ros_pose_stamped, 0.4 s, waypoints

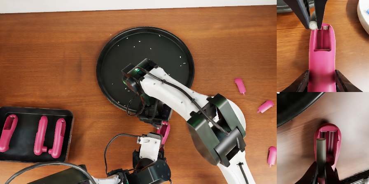R 259 -1 58, -33 -17 -93, -24 -93 26, 9. L 191 2 34, 70 -35 -63, -27 -94 22, 31. Camera 29 37 925, 37 3 -93, 0 -100 -3
right_pose: {position: {x: 0.2589, y: -0.0014, z: 0.0577}, orientation: {x: 0.972, y: -0.143, z: -0.153, w: 0.110}}
right_gripper: {position: 0.0092}
left_pose: {position: {x: 0.1913, y: 0.0021, z: 0.0336}, orientation: {x: 0.898, y: -0.080, z: 0.402, w: 0.159}}
left_gripper: {position: 0.0307}

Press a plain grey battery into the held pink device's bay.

right_pose: {position: {x: 0.2546, y: -0.0030, z: 0.0532}, orientation: {x: 0.967, y: -0.147, z: -0.167, w: 0.121}}
right_gripper: {position: 0.0000}
left_pose: {position: {x: 0.1913, y: 0.0021, z: 0.0337}, orientation: {x: 0.898, y: -0.080, z: 0.402, w: 0.158}}
left_gripper: {position: 0.0180}
